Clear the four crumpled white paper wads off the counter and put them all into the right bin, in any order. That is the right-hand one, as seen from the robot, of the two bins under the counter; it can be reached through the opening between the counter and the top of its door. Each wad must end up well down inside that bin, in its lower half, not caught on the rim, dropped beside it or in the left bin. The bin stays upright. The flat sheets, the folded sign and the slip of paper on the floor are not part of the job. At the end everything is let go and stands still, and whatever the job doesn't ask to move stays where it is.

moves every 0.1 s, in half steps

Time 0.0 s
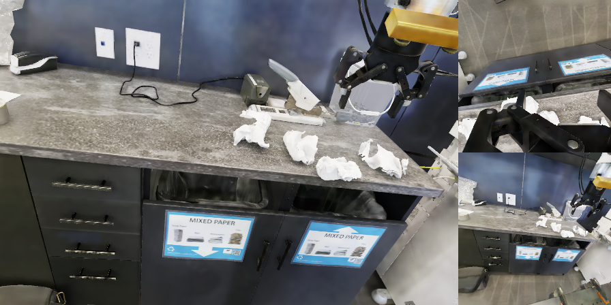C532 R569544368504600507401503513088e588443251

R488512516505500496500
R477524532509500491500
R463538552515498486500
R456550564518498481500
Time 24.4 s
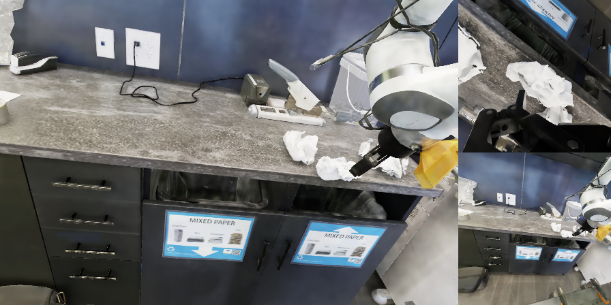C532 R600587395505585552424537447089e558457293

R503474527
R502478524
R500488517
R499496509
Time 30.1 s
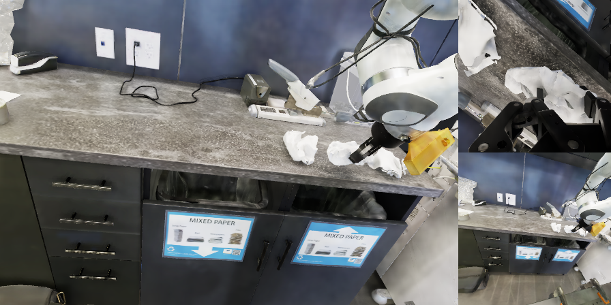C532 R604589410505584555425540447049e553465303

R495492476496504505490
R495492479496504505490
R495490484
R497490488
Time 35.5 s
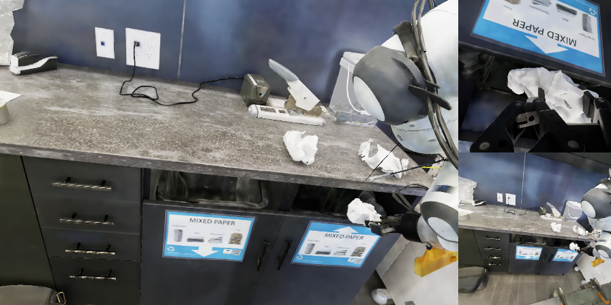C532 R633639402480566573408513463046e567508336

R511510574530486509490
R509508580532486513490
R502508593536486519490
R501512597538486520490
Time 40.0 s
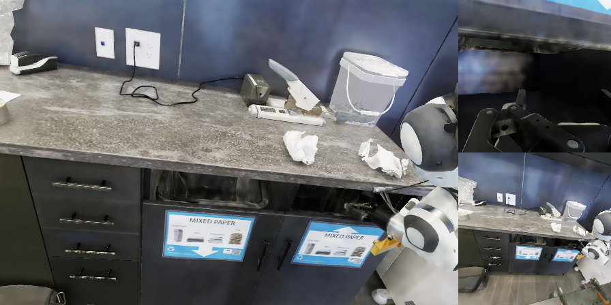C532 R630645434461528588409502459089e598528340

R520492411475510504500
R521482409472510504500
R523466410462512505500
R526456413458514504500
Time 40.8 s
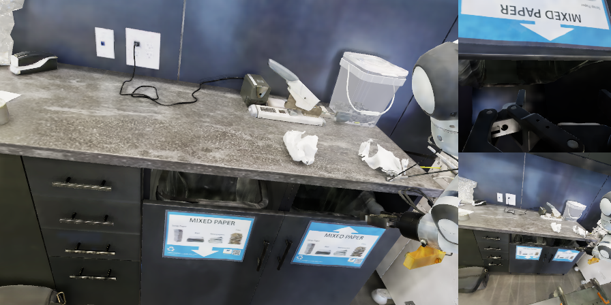C532 R636640410469558575406489469089e589505338

R524408446451526499500
R518394461452530498500
R514386473455532497500
R510380490459538495500
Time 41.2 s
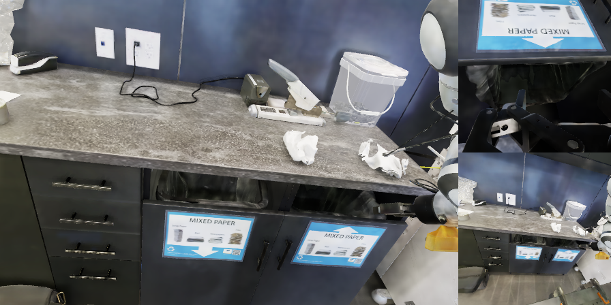C532 R639628402479577560402486484089e580490332

R507378500463542493500
R503380517470546491500
R499382529475550490500
R495390541482554487500e450448449
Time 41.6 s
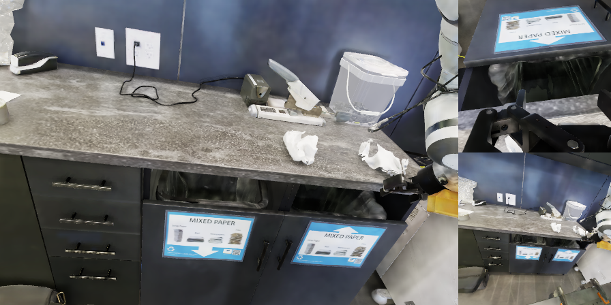C532 R638612403495588547400492505089e571478324

R495396548489556485500e452464458
R493406554497556483500
R493412561503556482500
R494420563508556481500
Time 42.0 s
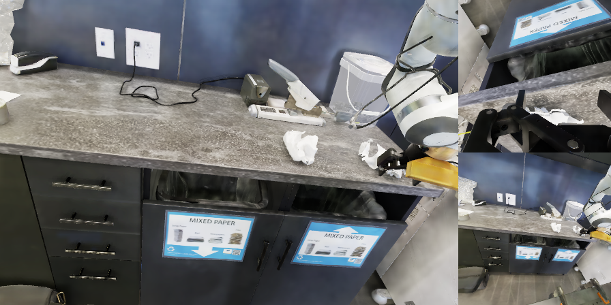C532 R635600408515590541405502530089e563474318

R494426563512554479500
R498438558515546479500
R504450550515542479500
R510462541514534481500
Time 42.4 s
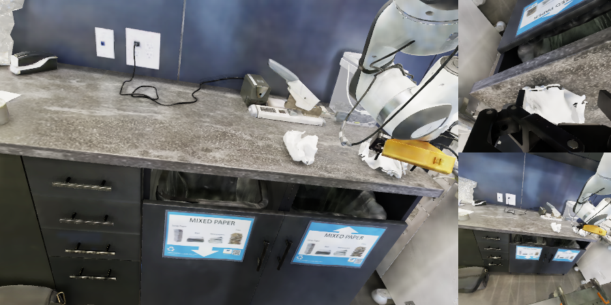C532 R632593413530587540413508548089e554476315

R513468537513528482500
R514474532511520485500
R513476529510514490500
R512478528509510494500
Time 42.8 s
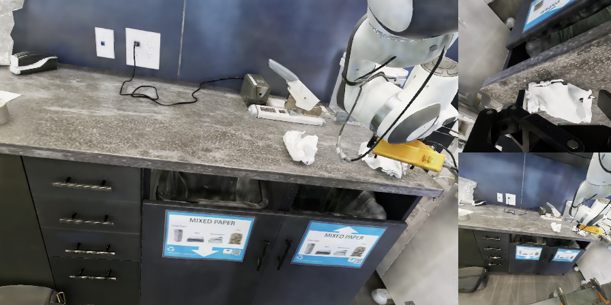C532 R633592413538584539417512554089e548481315

R511476530508508496500
R508476530510506497500
R505476531508506499500
R501482530507504497500
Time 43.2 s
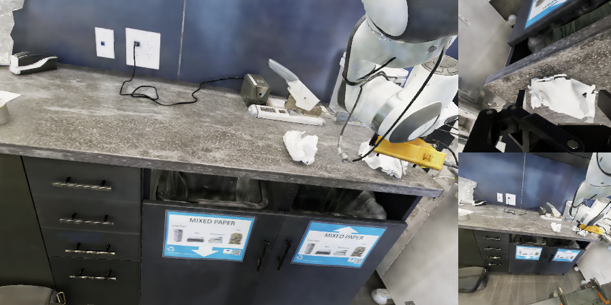C532 R634590415539583540418512556089e547482315

R498488523506502499500
R497498515
R500502507
hold
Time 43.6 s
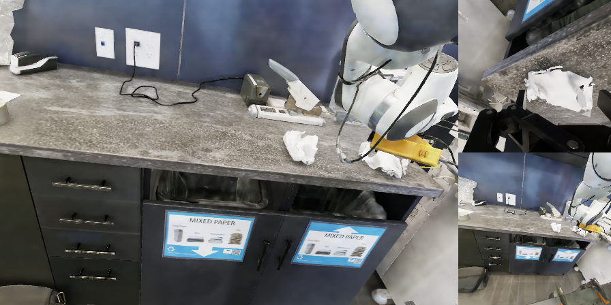C532 R634589417541582541419512557089e546483315

hold
hold
hold
hold
hold
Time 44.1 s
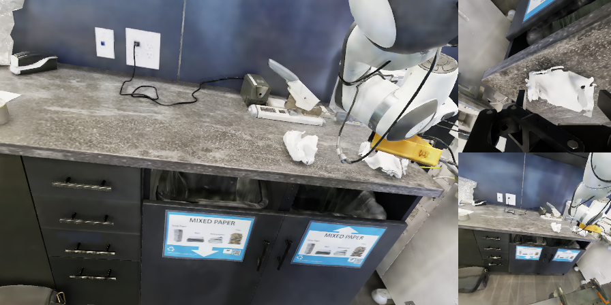C532 R634589417541582541419512557089e546484315

hold
hold
hold
R507518507
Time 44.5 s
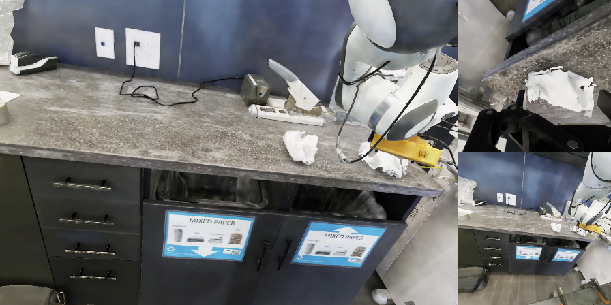C532 R634589417540582541419511558089e546484316

R518538516498494499500
R529560528498494499500
R540576536500494497500
R537560531499496494500
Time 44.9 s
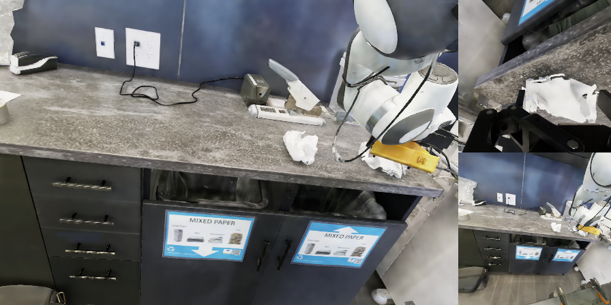C532 R637596420537583541418509556089e551487321

R537560534500498493500
R534562535500498493500
R525558533500498493500
R524550528500498493500
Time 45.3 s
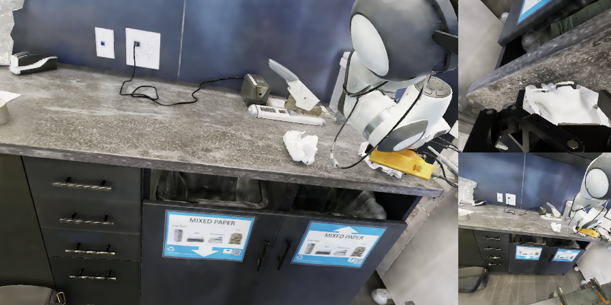C532 R641604424537584541417509556089e555493326

R519536518499498492500e520534524
R513524512500498493500e515522516
R510516507500498493500
R508510503500498493500
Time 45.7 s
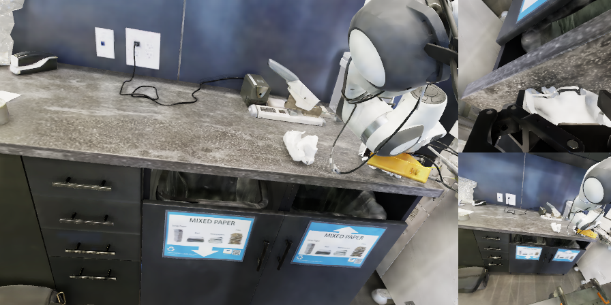C532 R642607426537583541418509556089e556496328

R507508500500498493500
R506510499499498494500
R504510498499498494460
R505510496499498494460
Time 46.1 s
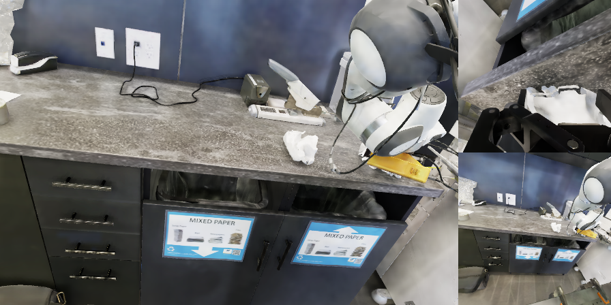C532 R643607426538583542417510555080e557496329

R504510498499498494460
R504506498498500496460
R503504500500500497460
R502500501500500497460
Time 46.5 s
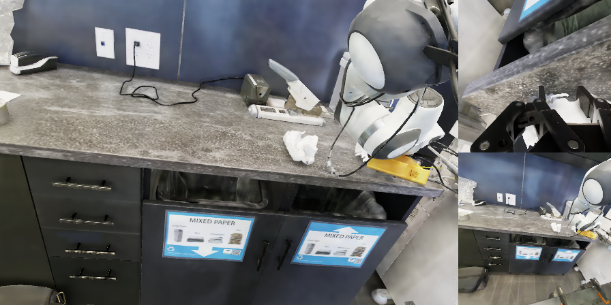C532 R643608426539582541417512555041e557497329

R500498500500500500460
R498500499500500500463
R498500499500500500463
R498500499500500500463
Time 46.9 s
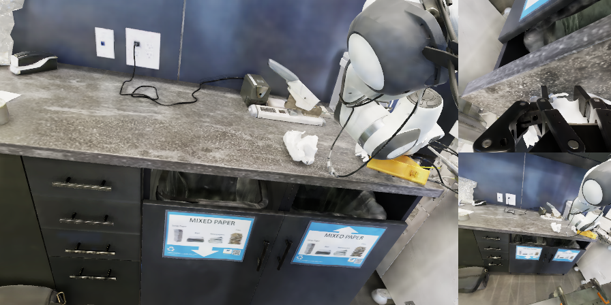C532 R643608426539582542417512555038e557497329

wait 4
R501482496
R503466492
R507442487
R507422483
R503418475
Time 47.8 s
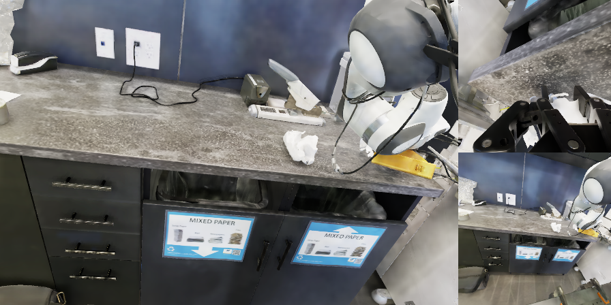C532 R646601427542580543417514554038e556495328

R496422468497502508490
R490446466497502510490
R486470468496502509490e502448474
R484488471496502509490
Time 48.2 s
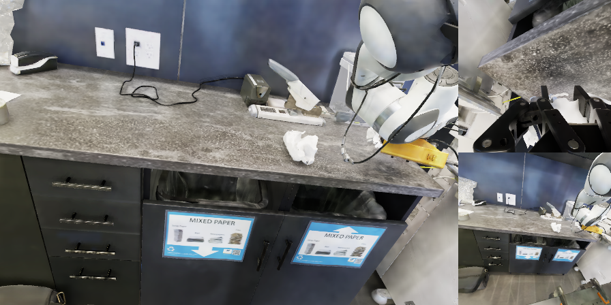C532 R647593426542580543417514554038e556490325

R486496475496502509490
R486498478496504509490
R484500481497502508490
R485496484497502508490
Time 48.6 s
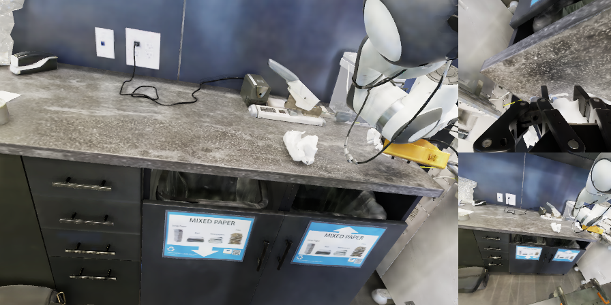C532 R646593424541581542417513555038e556488324

R488494489
R495494494
R502496497
R506498499
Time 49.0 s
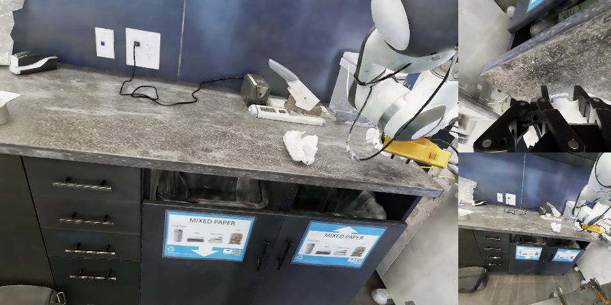C532 R645593423539583541417511555038e556486323

R506500502
R505502504
R502502504
R502502504
R502502504
R502502504
R502502504
R502502504
R502502504
R502502504
R502502504
R504500505
R504500505
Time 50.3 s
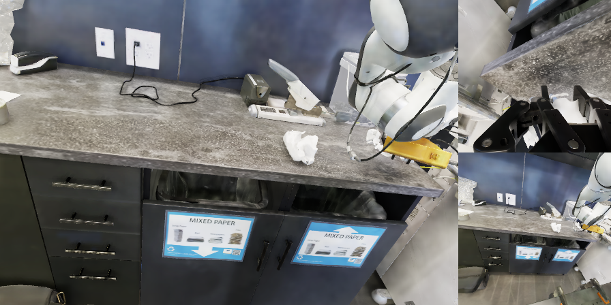C532 R645593423539583541417512555037e556486323

R502498504
hold
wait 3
R505500486498496506490
R509498474495490511490
